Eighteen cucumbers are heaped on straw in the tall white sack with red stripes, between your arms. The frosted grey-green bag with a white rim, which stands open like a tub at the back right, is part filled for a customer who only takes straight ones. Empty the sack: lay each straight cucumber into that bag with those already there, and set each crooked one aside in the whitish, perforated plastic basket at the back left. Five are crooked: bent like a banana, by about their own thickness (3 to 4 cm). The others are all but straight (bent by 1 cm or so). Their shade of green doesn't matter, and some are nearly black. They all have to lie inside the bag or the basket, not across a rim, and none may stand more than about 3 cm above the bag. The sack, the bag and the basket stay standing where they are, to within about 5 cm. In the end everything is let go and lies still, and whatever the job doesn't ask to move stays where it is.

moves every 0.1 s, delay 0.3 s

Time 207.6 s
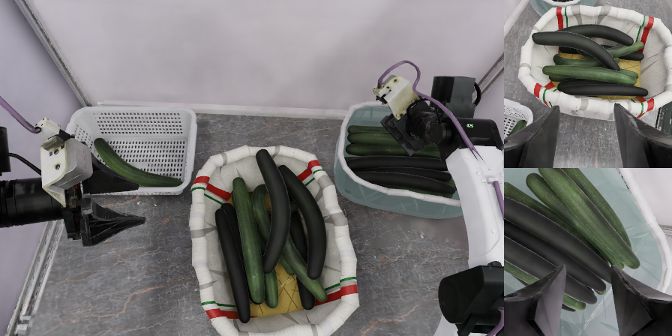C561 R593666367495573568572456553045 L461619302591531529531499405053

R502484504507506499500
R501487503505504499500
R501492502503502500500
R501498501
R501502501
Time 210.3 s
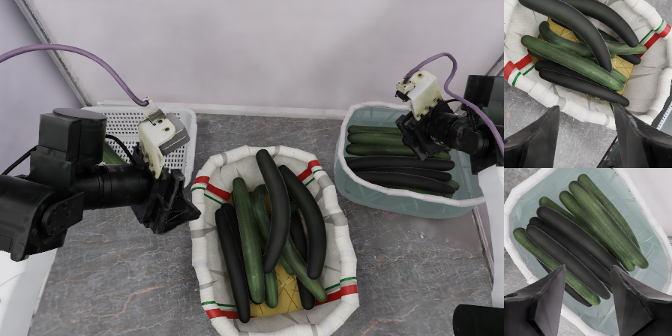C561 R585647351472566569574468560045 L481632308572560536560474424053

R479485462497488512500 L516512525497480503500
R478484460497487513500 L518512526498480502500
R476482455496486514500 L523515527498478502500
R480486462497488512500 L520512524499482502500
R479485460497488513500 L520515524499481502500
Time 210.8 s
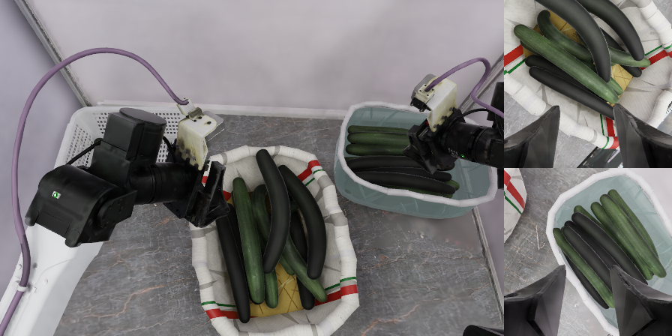C561 R579640341457562565570477568045 L488638311562567541572471438053

R478484459497487513500 L519516525499480502500
R477483454496486515500 L523516525500478502500
R480487462496488513500 L518512523501481501500
R479485460497488513500 L520513522502480501500
R478483459498488514500 L520513523503478500500
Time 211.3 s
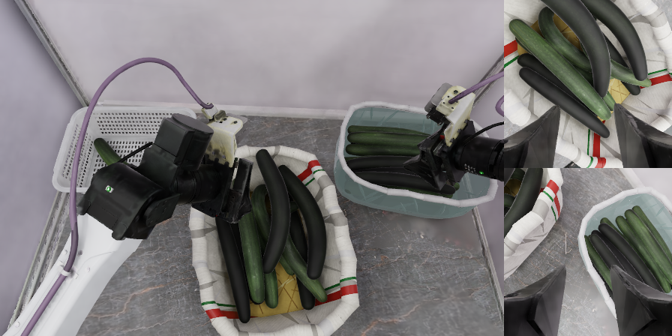C561 R574633329443556560564485575045 L498646314552573544583470452053

R477481455498487515500 L522515524503476501500
R478481454498487516500 L523520524502475501500
R479483457497488515500 L521521522502476501500
R481488463496489515500 L517515522504477500500
R484492470496490513500 L512506522506479499500
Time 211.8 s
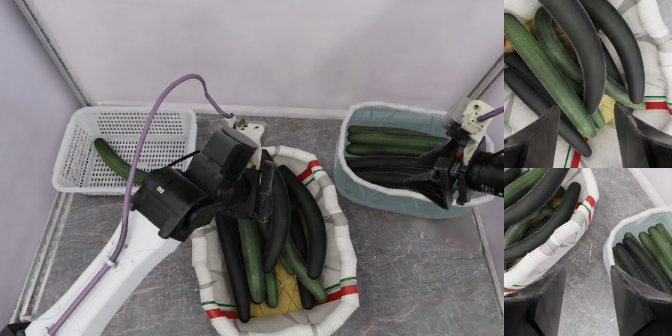C561 R567624315429546553556491582045 L508657315539579548592472471053

R487495475496491512500 L509502521507481499500
R489496479496492510500 L508501520507483499500
R490497482496493509500 L507500519507485499500
R491497483496494509500 L506498518507486499500
R492497484497495508500 L506497517507487499500
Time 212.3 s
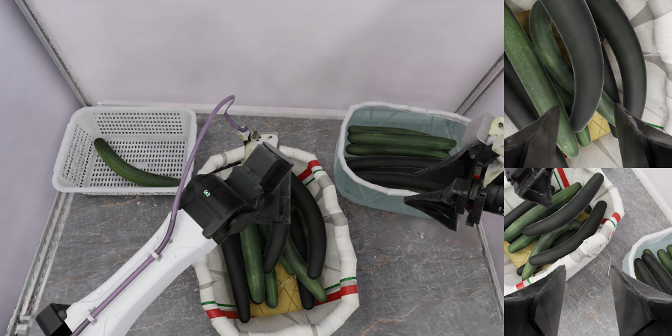C561 R564621308422539548551496586045 L512663317529580552596474487053

R492496484497495508500 L506497517507488499500
R492496484497495508500 L506499516507488500500
R493497486497495507500 L504498515507490500500
R494499489497496507500 L502496514507492500500
R495500491497497506500 L501493514507493500500
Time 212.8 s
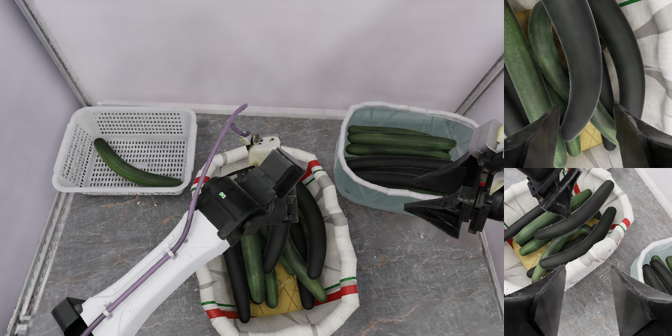C561 R562619305418535546548498588045 L514666318523580555597475496053

R495500492497497505500 L500492514507494500500
R496499494497497505500 L500492514506495500500
R496499494497497505500 L500493513506495500500
R496500495497498504500 L500494511505496500500
R497501498498498503500 L499496508504497500500
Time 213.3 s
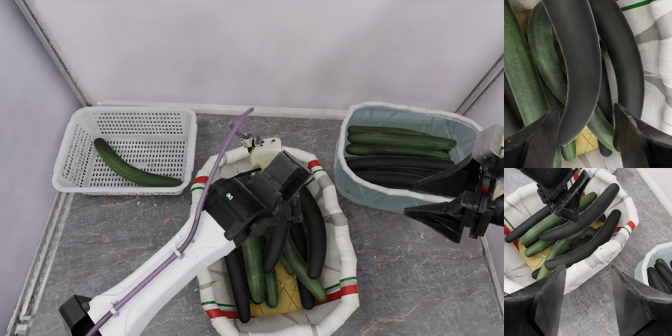C561 R562619303417534545547499588045 L515667319521580557597475499053

R498501499 L500497505503498500500
R499502500 L501498502
R500503501
R501503502
R501503502
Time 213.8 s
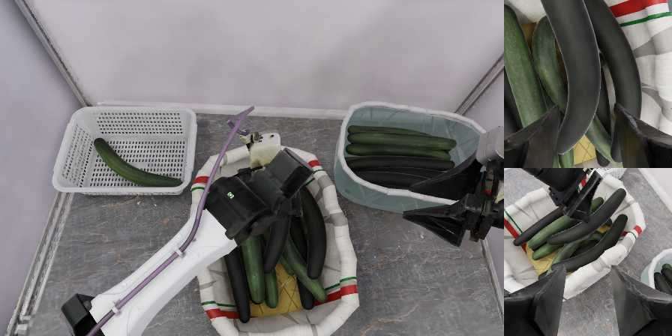C561 R561618302415531542545502589045 L515665322518577561597475502053

R501502502
R501501502
hold
hold
hold
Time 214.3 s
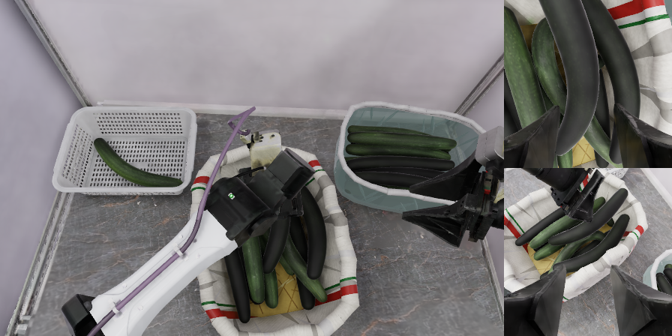C561 R561619302415531542545503589045 L515665322518577562597475502053

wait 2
L501509501498499500500
L502518503496498501500
L503528506494498503500
L504536508493498504500
L505537508493499505500
L504533507494499504500
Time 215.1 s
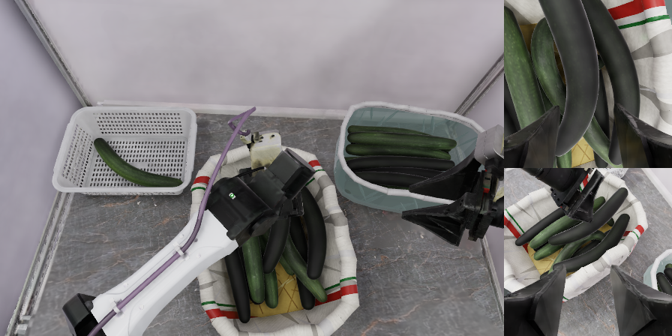C561 R561619302415531542545503589045 L516668322517578561597476503053

L503524507496499503500
L502519506497499502500
L501513505
L500509505498499500500
L499505504
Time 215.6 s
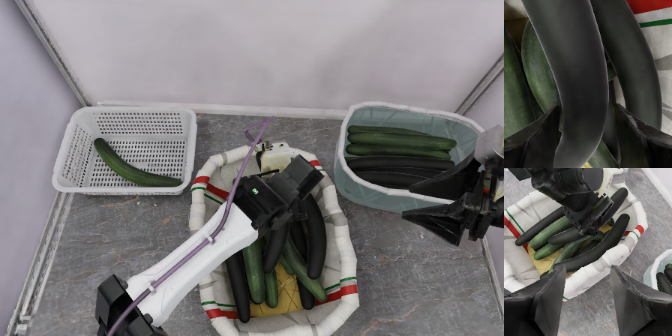C561 R561619302415531542545503589045 L518681324511583555598483505053

L498504503
L498503503499499500470
L498502503499499500470
L500501503499500499477
L503501503499500498482
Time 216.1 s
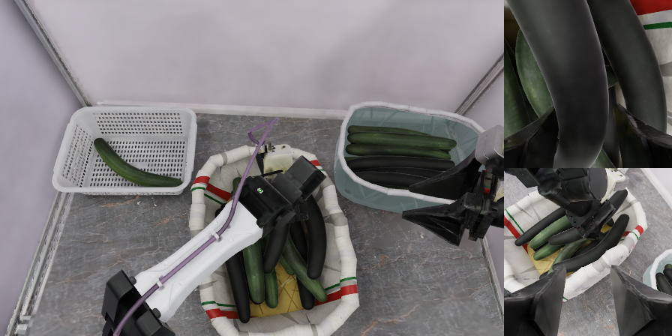C561 R561619302415531542545503589045 L518683324509583554599485506046

L502501503499500498482
L502500503500500498482
L501496502501500497490
L501490501502500497490
L500482500503500496490
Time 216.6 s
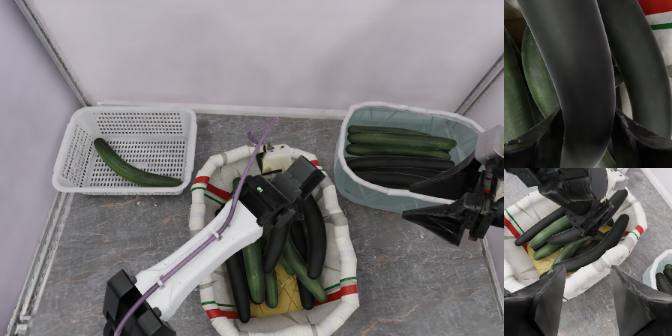C561 R561619302415531542545503589045 L518683324509584554599486506042

L499474499505500494490
L496462499505500494490
L493450500506500493490
L490441501507500493490
L486436500508500494490
L484450497506500497490
L484463492504500499490
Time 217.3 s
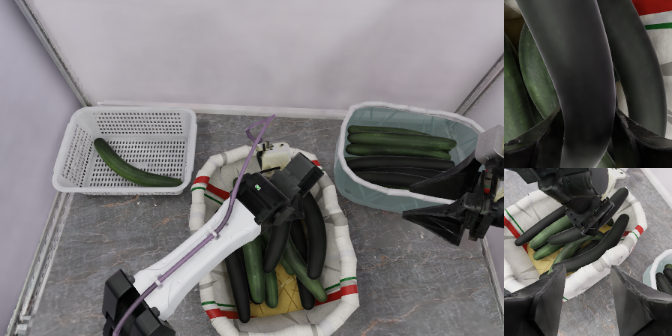C561 R561619302415531542545503589045 L519679326513583554598481506042

L485471490
L487472490503501500490
L488471491504501500490
L488471492504501500490
L489471493504501500490
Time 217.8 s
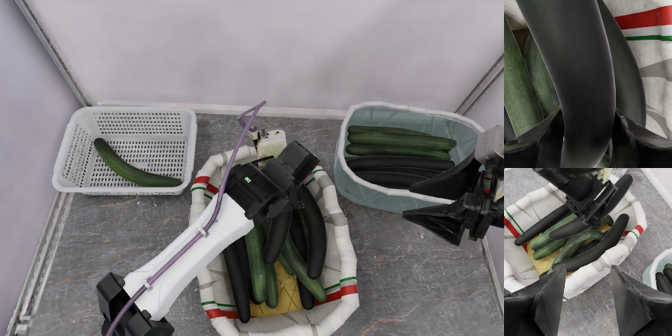C561 R561619302415531542545503589045 L518674327515582556597478506042

L492475495504501500490
L495483498504500500490
L498493501
L499502502
L501506503
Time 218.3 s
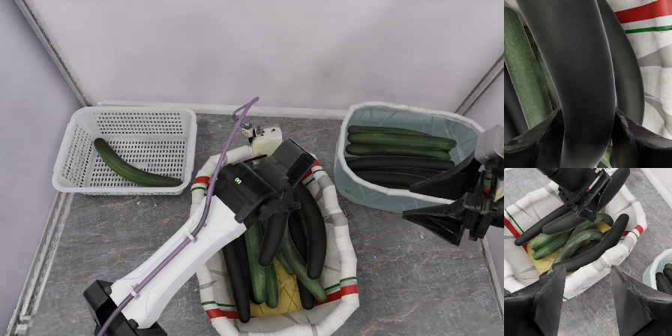C561 R561619302415531542545503589045 L515665324517580558597477504042

L501507502
L502507502
L502507501
L503507501
L503507501
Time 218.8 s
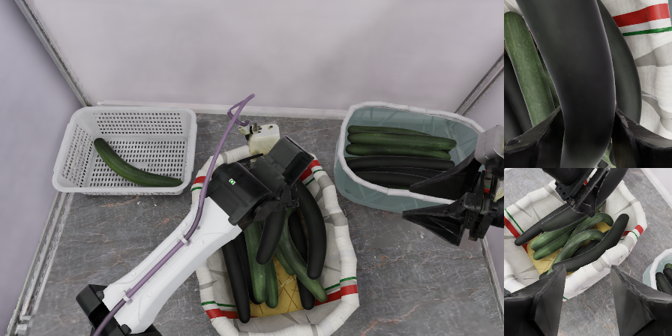C561 R561619302415531542545503589045 L514665325516579559597477505042

L502507501
L502506501
L502506501
L502504501
L502504502
L501504501
L501504501
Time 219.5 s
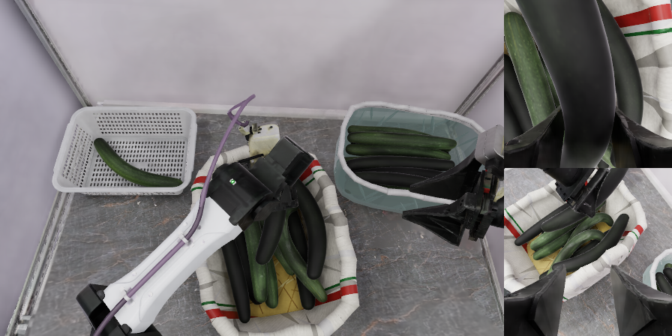C561 R561619302415531542545503589045 L514665325515579559597477505042

L501503500
hold
hold
hold
hold
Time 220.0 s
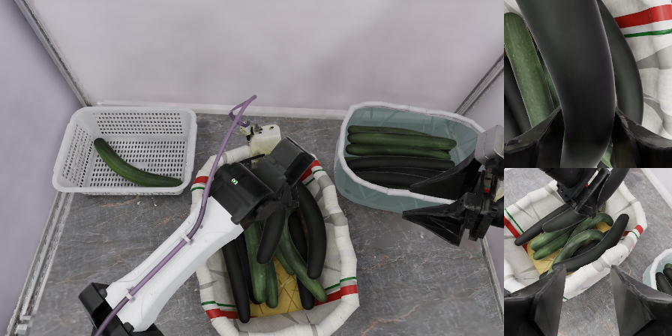C561 R561619302415531542545503589045 L514666325515580559597478505042

L490497502496499496490
L481494503492497493490
L469491505489495489490
L457487506486492487490
L464485501488493488490
L465480496490494488490
L468474493491494486490
L469470493492494485490
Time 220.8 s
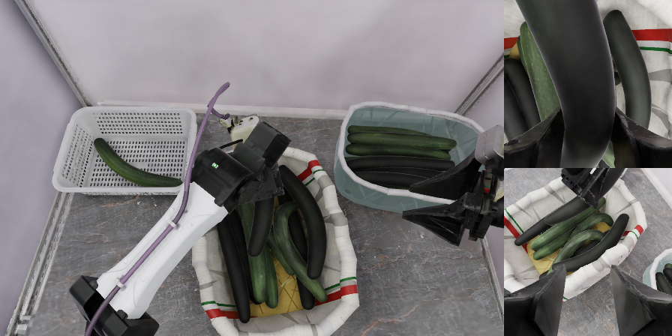C561 R561619302415531542545503589045 L503668332515584552595473516042

L463467494494492484490
L457464498496490485490
L457462498497489484490
L471467493497493487490
L474472493497494488490
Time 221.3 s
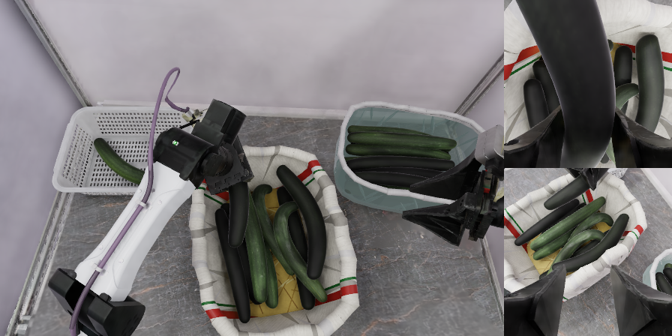C561 R561619302415531542545503589045 L490667336517587546589466530042

L474475494498493488490
L467473499499491486490
L473473498500492488490
L469475500500491488490
L471476501501491489490
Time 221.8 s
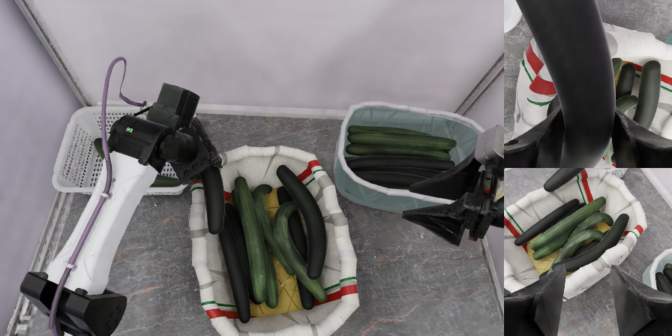C561 R561619302415531542545503589045 L477664340519587545581461543042

L469477503501490488490
L476478501502493489490
L474482505502491490490
L475486509503491490490
L474489513503490489490
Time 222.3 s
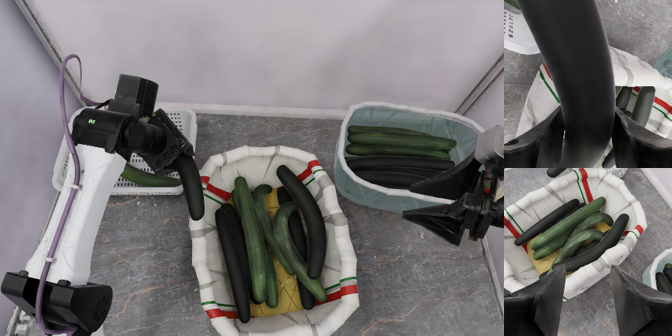C561 R561619302415532542545503589045 L461663346516587546571457556042

L480490512503492490490
L479497515503491491490
L481505519502491492490
L478511524502490492490
L483512520501492493490
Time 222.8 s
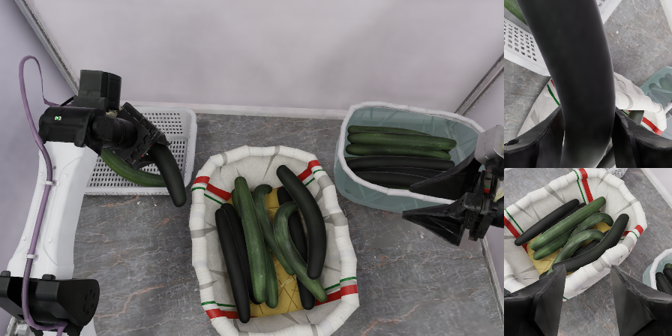C561 R561619302415532542545503589045 L449662351513585550561453564042

L481515522501491494490
L481515523502491494490
L478517527503489495490
L481514522503491496490
L480518523502490497490
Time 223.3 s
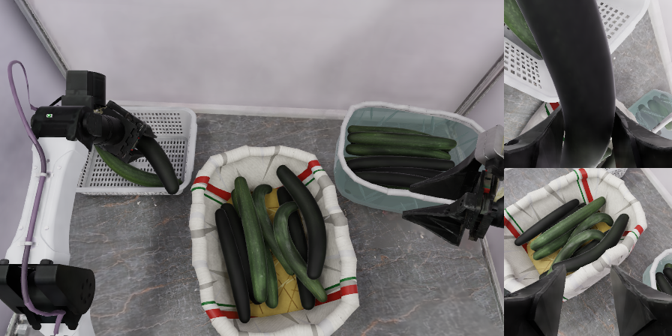C561 R561619302415532542545503589045 L440669359509585553551451570042

L480519524503490497490
L478522528504488498490
L482516523504490497490
L481519524504490498490
L481520525504489499490
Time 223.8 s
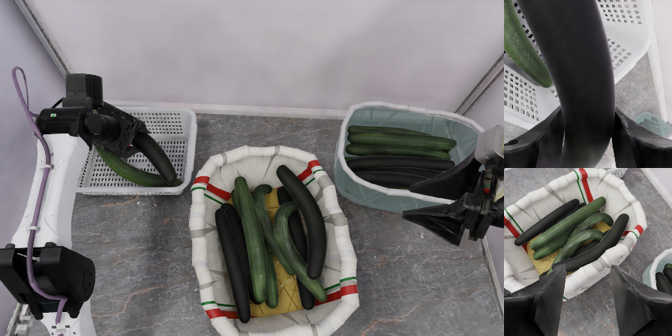C561 R561619302415532542545503589045 L434677367504584554543450575042

L479523529505488499490
L484519523504491499490
L483520523505490499490
L482519524506490500490
L481520527507489501490
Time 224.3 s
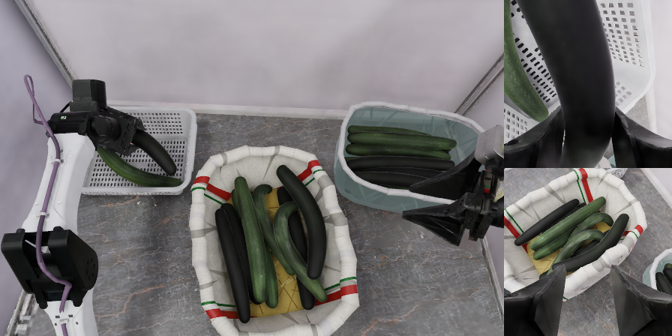C561 R561619302415532542545503589045 L428689376496583555535450579042

L480527529507488501490
L480533529506488502490
L482526525506489501490
L484525524507490502490
L485522524508490503490
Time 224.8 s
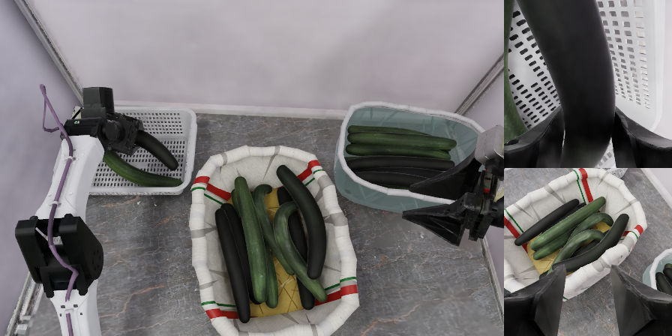C561 R561619302415532542545503589045 L424701383487581557528448581042

L488517520508492502490
L492515514506494501490
L496511508504497500490
L497513504502498499490
L498513501501498499514
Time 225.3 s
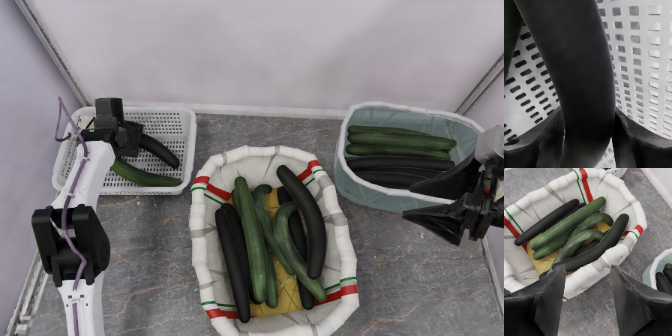C561 R561619302415532542545503589045 L420711390479578559522445580042

L499513499499498499514
L499514497498499499513
L500511496497499499500
L501512495497500498500
L501513494496500498500
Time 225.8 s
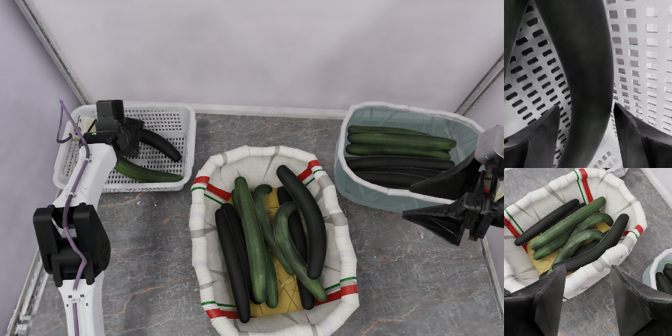C561 R561619302415532542545503589045 L419711393477574563521441578054

L501513494496500498500
L501510493496500498500
L501505492497500499500
L501494488
L500483485
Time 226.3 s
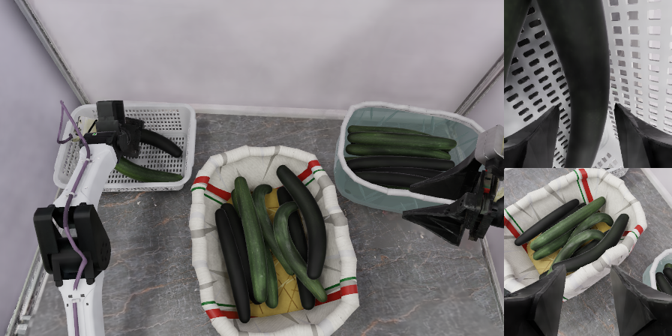C561 R561619302415532542545503589045 L419713392477575562521441578054

L502460482498506506500
L504441479497512512500
L507420479498517518500
L506427485501515516500
L508417486503516518500
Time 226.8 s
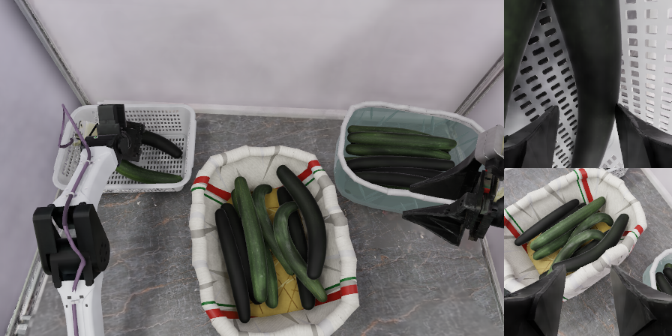C561 R561619302415532542545503589045 L419713389477577560523444580055

L512413486504518520500
L510429487502514517500
L511419486504516519500
L511414485505517520500
L507428486504514517500
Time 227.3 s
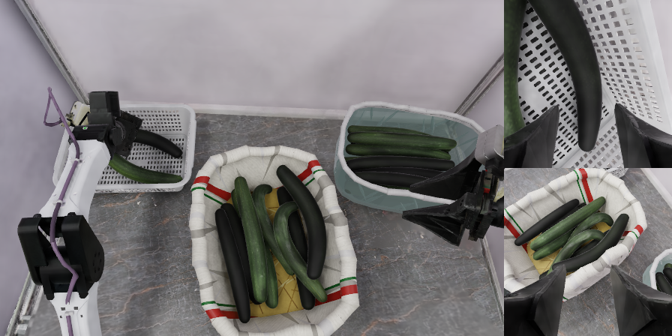C561 R561619302415532542545503589045 L421695384475573563545451575055

L509421485505515519500
L509424485504516520500
L510426484503519523500
L507437486503515518500
L503449487504510513500
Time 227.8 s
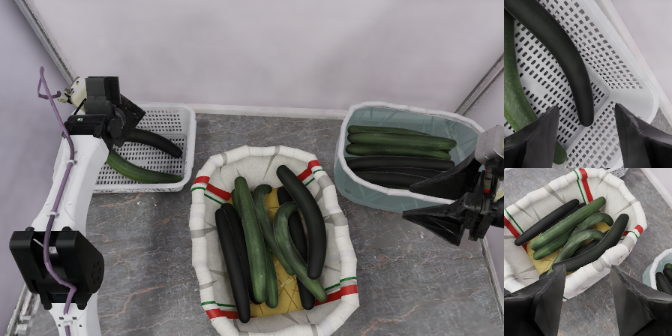C561 R561619302415532542545503589045 L424678382473567569565460565055

L499460489504506508500
L499467491504504505500
L500469492504503504500
L500470492504502503500
L500471493504501503500
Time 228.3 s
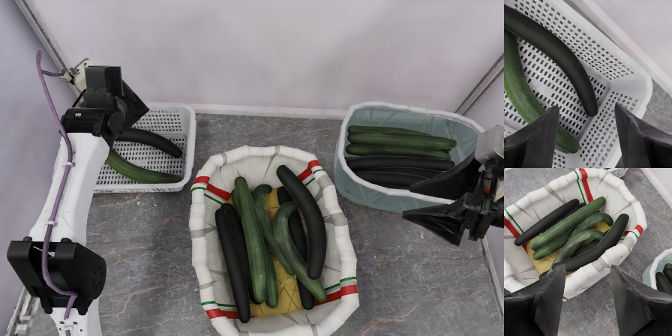C561 R561619302415532542545503589045 L427670380474564573577469555055

L500478495503501502500
L500488498
L500498501
L500504502
L500505502
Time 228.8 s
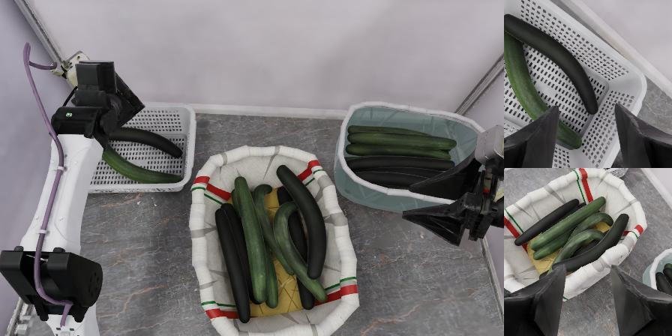C561 R561619302415532542545503589045 L426661378473560575579469553055

L501505503
L501507503
L501507503
L500509503
L500508503
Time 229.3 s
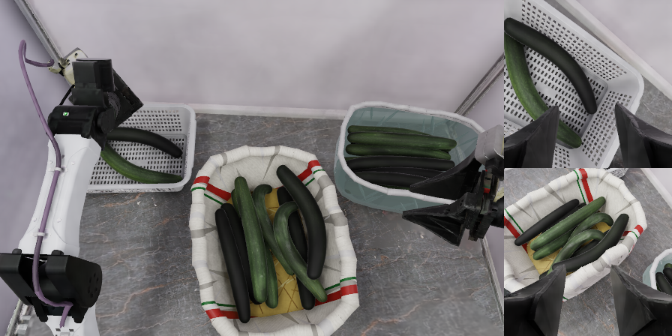C561 R561619302415532542545503589045 L426660378473560576579469552055

L500508502
L501507502
L501504501
L501502501
hold
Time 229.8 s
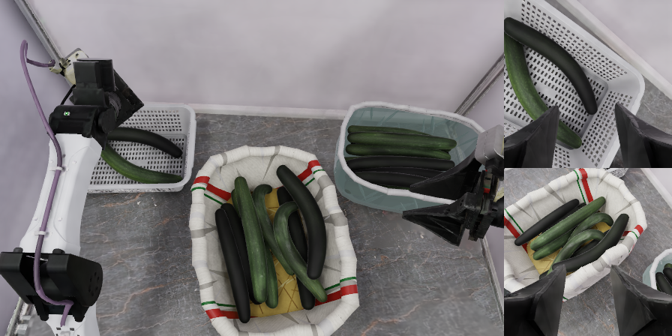C561 R561619302415532542545503589045 L426662378473560575579469553055

hold
L511499495500501498500
L522498489500502496500
L534496483499503494500
L544491478499504493500
L540479478502504492500
L539473474503504492500
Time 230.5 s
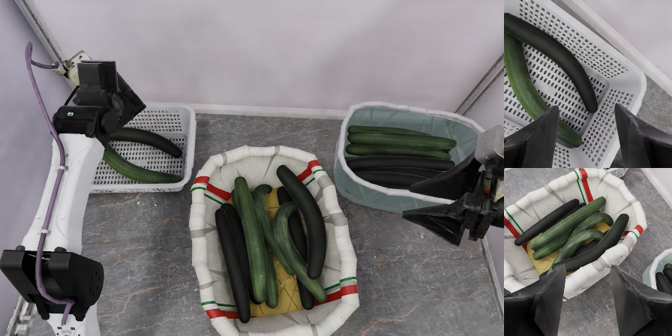C561 R561619302415532542545503589045 L429666377475563573579471553055

L538474471502504491500
L541479470500505491500
L529484476500504492500
L533489475499505492500
L535491473498505492500
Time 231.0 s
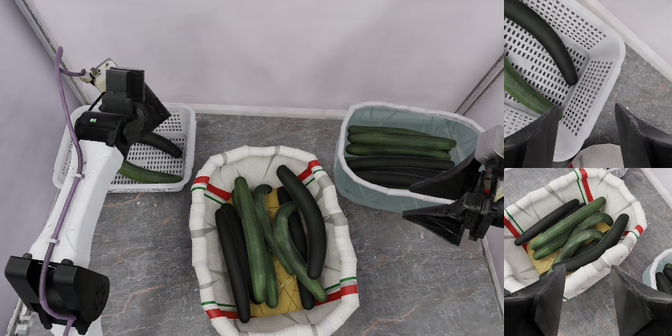C561 R561619302415532542545503589045 L445662371483564575580465548055

L542489469498506491500
L533486473499505492500
L535486472499505491495
L535487471498505490495
L539490469497506490500
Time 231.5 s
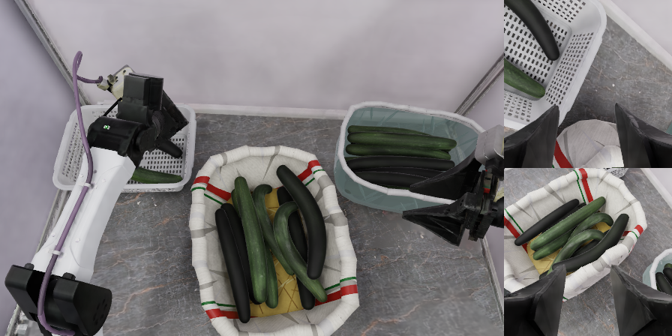C561 R561619302415532542545503589045 L458662364493567574581461544055

L530491473497505492500
L533492471497505491500
L535493470497506491500
L539494467497506490500
L531492472498505491500
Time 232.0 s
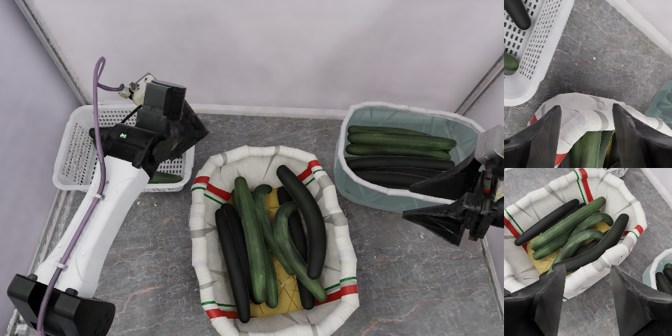C561 R561619302415532542545503589045 L471660358503569572581456539051

L533493472498505491500
L533493473497505490500
L538495470497506490500
L529494475498504491500
L533495473497505491500
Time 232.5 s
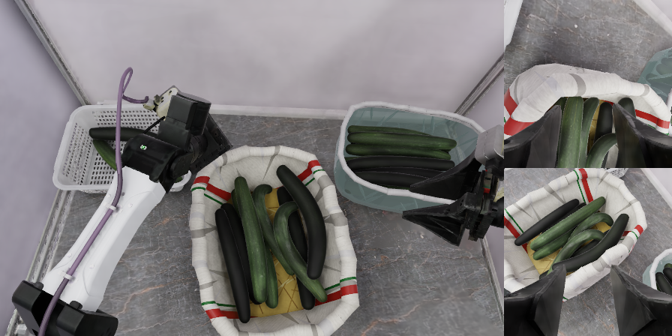C561 R561619302415532542545503589045 L485662349513572568580451536051

L534495474498505490500
L539495473498506489500
L530495477498504491500
L533495477498505490500
L534496478498504490500
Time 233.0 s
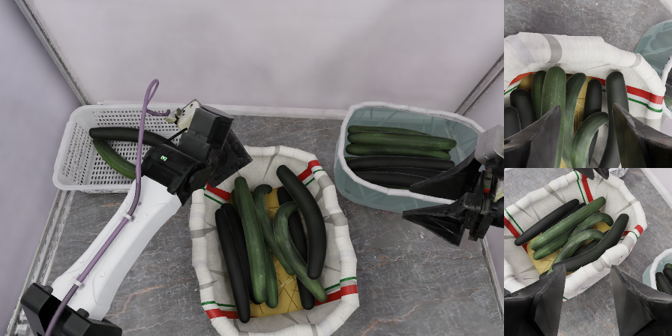C561 R561619302415532542545503589045 L497666340522575562579449534051

L539501476497505490500
L529499480498504492500
L531501480498504491500
L528504482497503492500
L528506483497503492500
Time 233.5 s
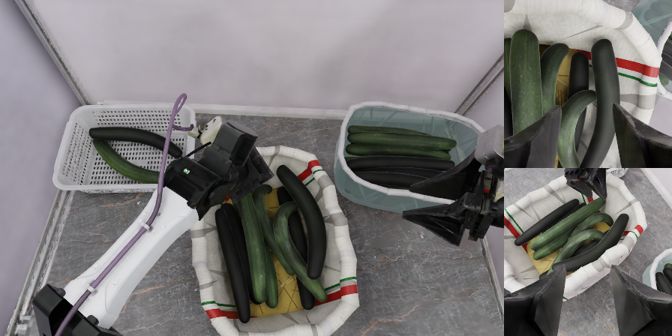C561 R561619302415532542545503589045 L509667333530575559577445531051

L525504486498503493500
L523507487498502494500
L520509489497502495500
L516510491497501495500
L513510493497501496500
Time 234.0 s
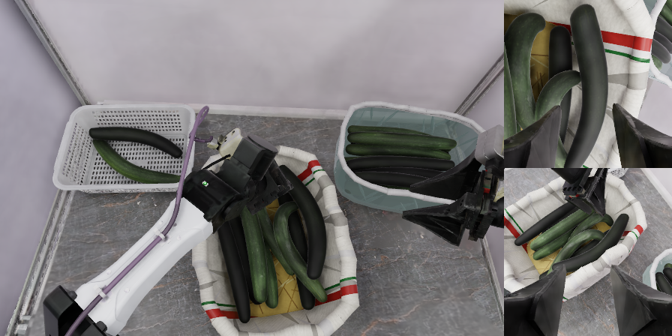C561 R561619302415532542545503589045 L518669328536574556575441529051

L512511494497501497500
L512511493497501497500
L512511493497501497500
L511511493497501497500
L509510494497501497500
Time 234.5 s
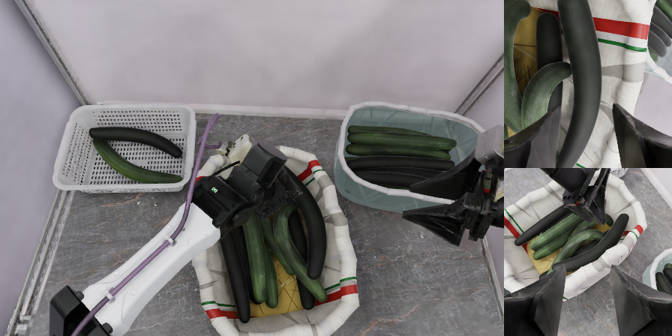C561 R561619302415532542545503589045 L522671327539574555574439530051

L506509495497501498500
L504508495497501498500
L504508495
L503507496
L503507496
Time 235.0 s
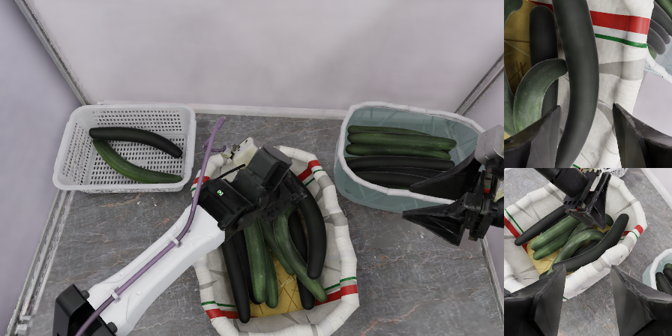C561 R561619302415532542545503589045 L524672326540574554573438530051

L503506496
L502504497
L502501498
hold
hold
